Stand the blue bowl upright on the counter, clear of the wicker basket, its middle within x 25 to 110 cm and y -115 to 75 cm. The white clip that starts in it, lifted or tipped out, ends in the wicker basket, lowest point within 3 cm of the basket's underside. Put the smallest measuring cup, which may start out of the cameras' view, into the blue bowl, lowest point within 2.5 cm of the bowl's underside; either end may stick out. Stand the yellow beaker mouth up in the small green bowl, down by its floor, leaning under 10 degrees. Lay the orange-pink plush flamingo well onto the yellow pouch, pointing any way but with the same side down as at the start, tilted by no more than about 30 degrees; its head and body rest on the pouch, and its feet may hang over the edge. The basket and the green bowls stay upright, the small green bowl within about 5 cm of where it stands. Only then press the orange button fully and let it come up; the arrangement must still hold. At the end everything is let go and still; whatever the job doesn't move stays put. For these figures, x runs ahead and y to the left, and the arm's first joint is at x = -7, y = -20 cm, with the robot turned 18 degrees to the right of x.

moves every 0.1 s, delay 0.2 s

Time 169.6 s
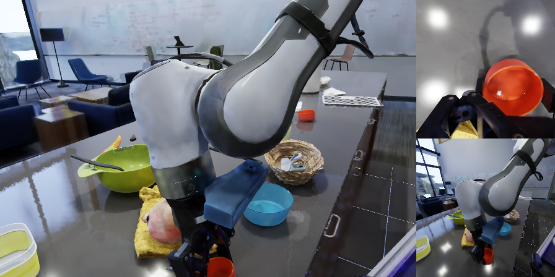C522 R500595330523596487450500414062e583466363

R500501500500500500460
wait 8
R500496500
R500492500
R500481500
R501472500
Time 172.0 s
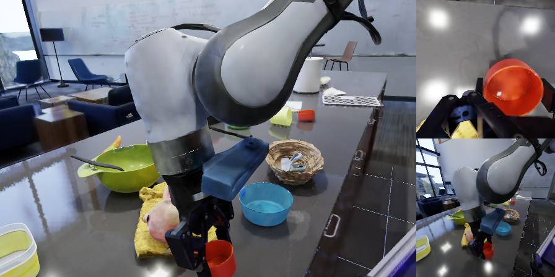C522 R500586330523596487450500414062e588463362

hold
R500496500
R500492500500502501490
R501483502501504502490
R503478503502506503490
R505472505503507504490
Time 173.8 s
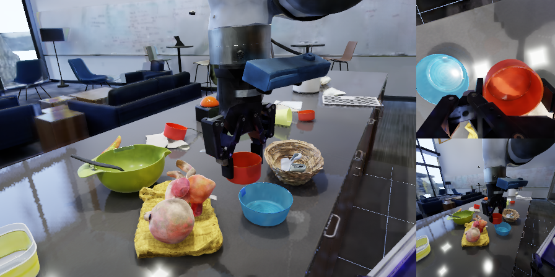C522 R512555349504600496423500437062e624451352

R517505528505508503490
R516510526505508503490
R515514526504508503490
R515520523505508503490
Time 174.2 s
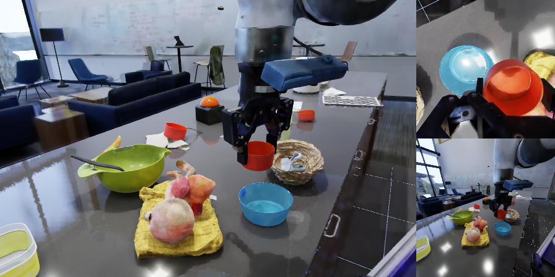C522 R521555362499600503415500448062e635451348

R513522521505508503490
R510525517505508503490
R508528515505508502490
R506531512506508502490
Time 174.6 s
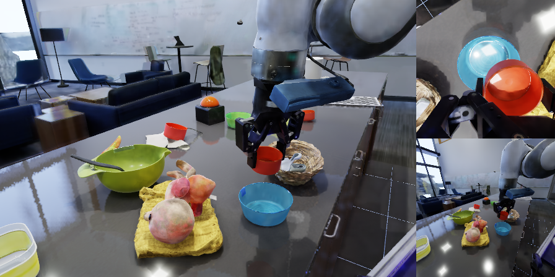C522 R527563371496599509409500459062e638452346

R503533509506508502490
R501532505505507502490
R499530503503505501490
R498518502502503501490
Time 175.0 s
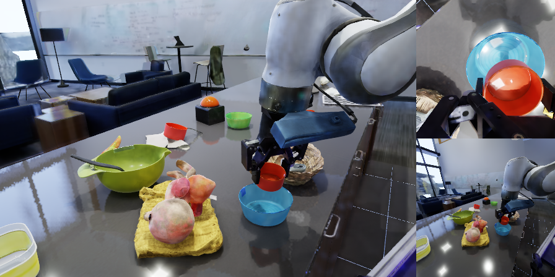C522 R530576376495598517405500470062e634452346

R497515502
R498515500
R499519499
R498512501
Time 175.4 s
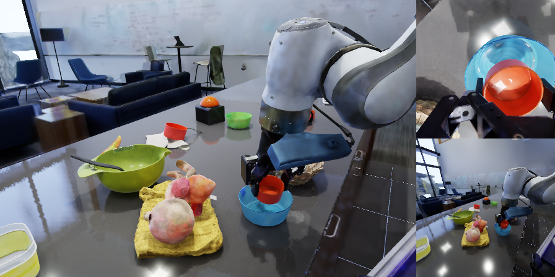C522 R530584376495598520404500474062e628451348

R498507501
R498507499
R498510499
R498509500
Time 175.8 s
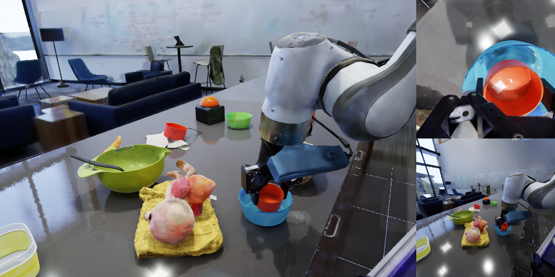C522 R530589377495598520404500474062e624451350

R498507499
R498507499
R499507500
R499505500500501501514
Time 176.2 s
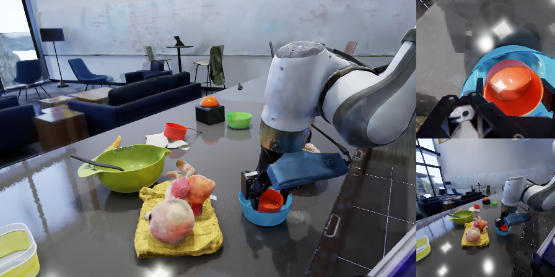C522 R530593376495598520404500474062e620452352

R498502499500501501509
R498500499500500500509
hold
hold
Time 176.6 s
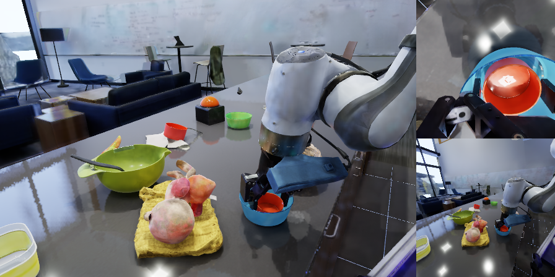C522 R530594376495598520403500474070e619452353

hold
hold
hold
hold
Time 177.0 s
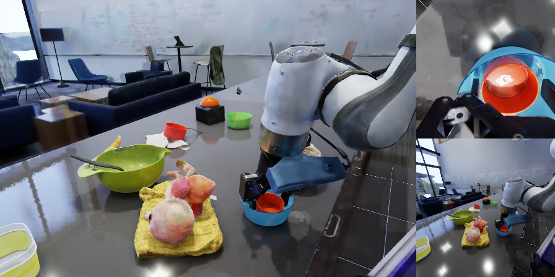C522 R530594376495598520403500474071e619452353

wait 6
R500497500
R500493500
R501483500
R502476501
R504471505501499500500
R505472510
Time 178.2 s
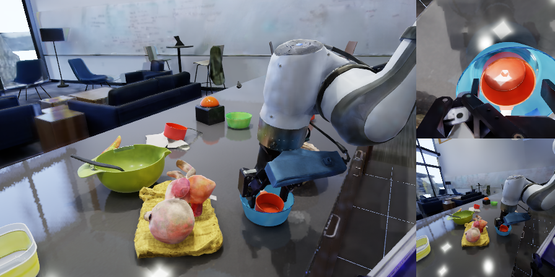C522 R529590377495598520403500474071e622452351

R508476519500498500513
R509481524500496500513
R511486528501496501511
R512488529501496501500
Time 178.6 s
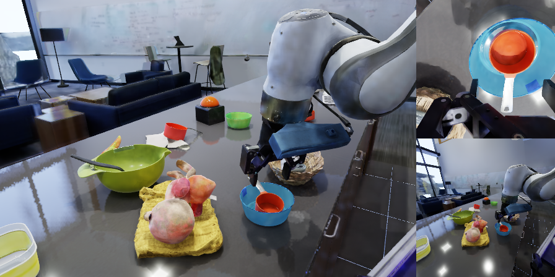C522 R531579383494598521404501471078e632452346

R513490530501496501500
R512491532501497501500
R511493532501496501500
R512493532502496501500
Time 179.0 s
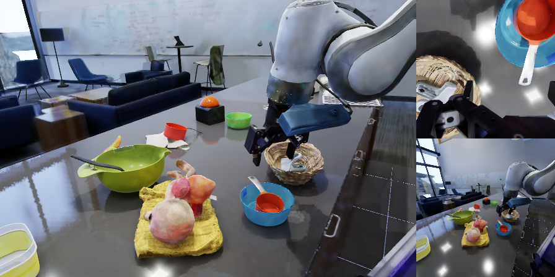C522 R536574395492597522406500466084e637452345

R512494532501496501500
R512494532501496501500
R512495533501497501500
R512495533502497501500
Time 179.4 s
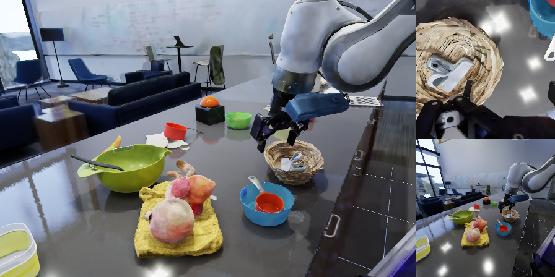C522 R540572409490597522408500461084e638452346

R511495532502496500500
R510496532501496500500
R510496533501496501500
R510496533501496501500
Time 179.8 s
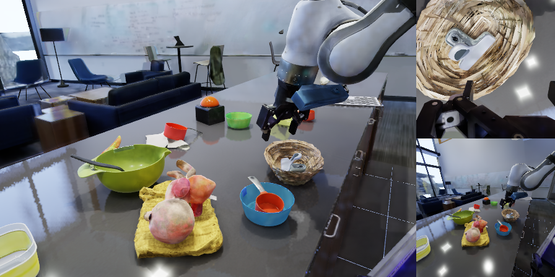C522 R545569422489597524410500456084e638452348

R511496533501496501500
R510496533501496501500
R510497533501496501500
R510497532501496501500
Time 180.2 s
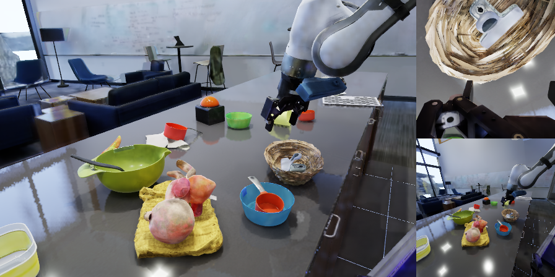C522 R549568435487596524413500451084e637451352

R509497532501496501500
R510497532501497501500
R510497533501497501500
R510497533501496501500
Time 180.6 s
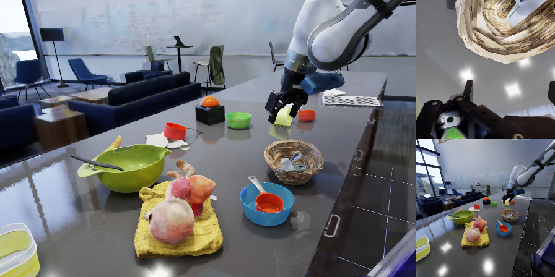C522 R554567450485596525416501446084e635451358

R510497533501496501500
R509498532501496502500
R508497532501496502500
R509498532500496501500
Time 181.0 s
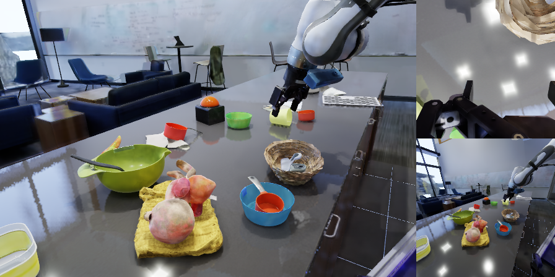C522 R559566464483595526419501442084e631451364

R509498532500496501500
R509498532501496502500
R509498532501496502500
R509498532501496501500
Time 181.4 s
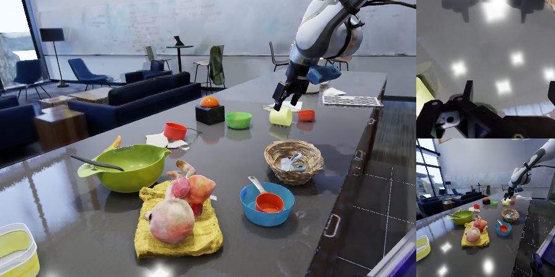C522 R563565478480595525422500437084e627452370

R508498533500496501500
R509498533500497501500
R510499533501496502500
R510499532501496502500
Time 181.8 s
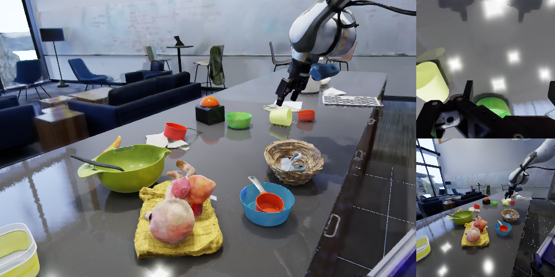C522 R568564492478594525426501433084e622453377

R509499532500496502500
R509499533500496501500
R509499534501496501500
R510500533501497502500
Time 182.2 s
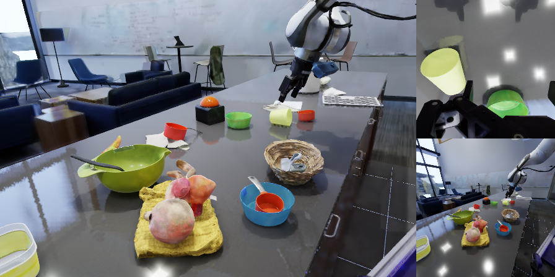C522 R573564505475594525430500429084e617456385

R509500532501497502500
R509501533500496502500
R504501520
R503502517500498501500
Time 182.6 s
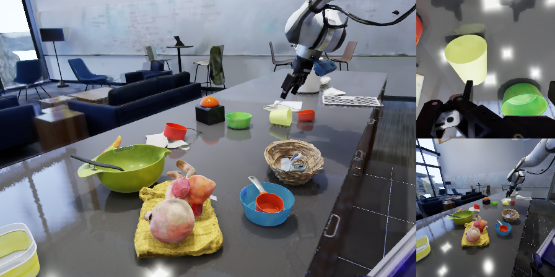C522 R577565519473593525434501425084e612461394

R503502516501498501500
R505503521501498502500
R503502513
R500500509500499501500
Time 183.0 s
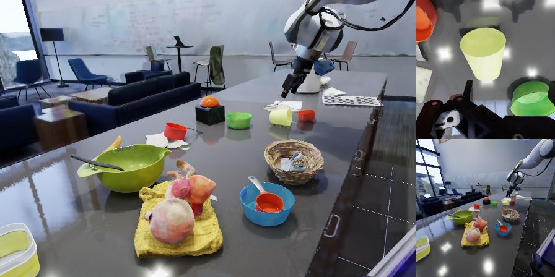C522 R580566527472593524436501423084e610465400

R500500508500498501500
R503503510
R503502509
R500500507
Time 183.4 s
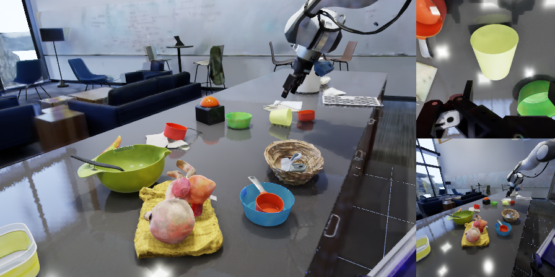C522 R581567531471593524438500422084e610468404

R499500505
R501501505501499501500
R501501506
R501500507
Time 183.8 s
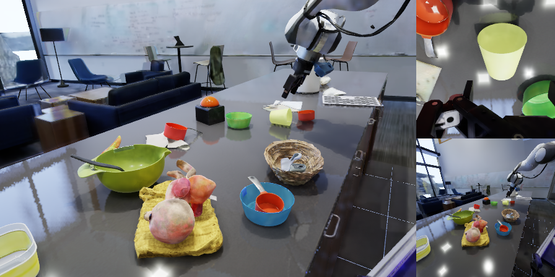C522 R582568534470593524438500421084e610469406

R500500504
hold
R498499500
R498499500
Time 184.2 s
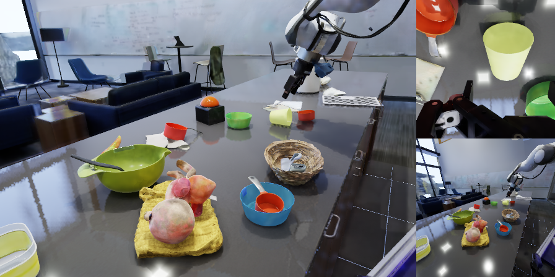C522 R582569535470592524439501421084e610470407

hold
hold
hold
hold
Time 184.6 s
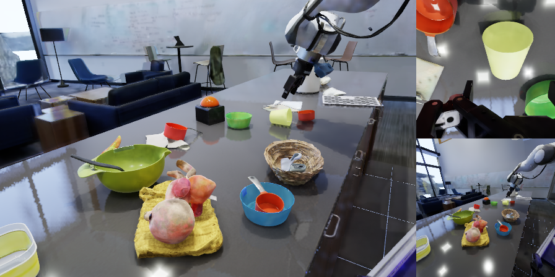C522 R582569535470592524439500421084e610470407

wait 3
R499504500500499500500
R498508500500498500500
R496519501500496500500
R494527502500495500500
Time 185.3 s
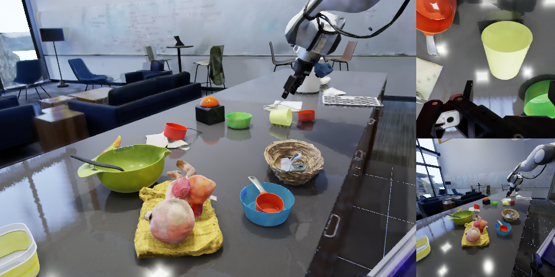C522 R582569535469592524440500420084e610471408

R493530504500497500500
R494527505500498500500
R495521504
R497518504
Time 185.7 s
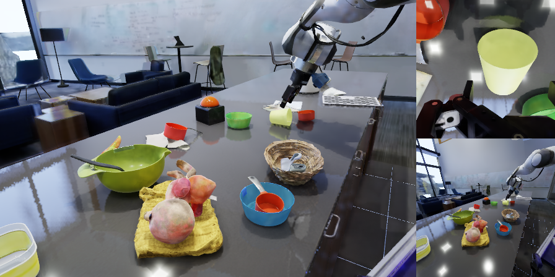C522 R579580535468592522444500417084e608475412

R497515504
R497515504
R498514504
R498513503
